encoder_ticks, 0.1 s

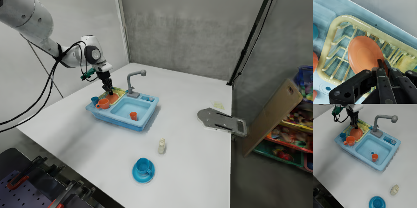R joints 20 56 -5 -79 -5 132 82, 693 185 110, 0 -13 -99, 86 50 -7, 7. Camera 212 -390 564, 70 34 -63, 43 -90 0
2280,2689,1997,1149,1994,3549,2981,7

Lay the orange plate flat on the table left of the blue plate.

2288,2621,1992,1059,1989,3570,2984,0
